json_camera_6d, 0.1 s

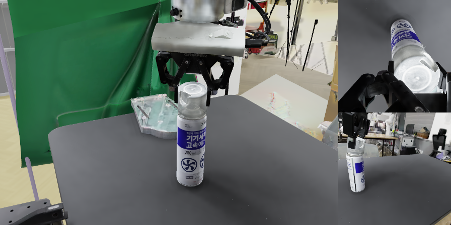R 46 -26 607, 0 80 60, -99 -10 14, 57. Camera 442, 0 -90 -43
{"arm": {"position": [0.046, -0.026, 0.607], "rotation": [-0.170, 0.593, -0.787, -0.985, -0.098, 0.139], "gripper": 0.057}}

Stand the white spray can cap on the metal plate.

{"arm": {"position": [0.041, -0.075, 0.604], "rotation": [-0.169, 0.551, -0.817, -0.985, -0.086, 0.146], "gripper": 0.018}}
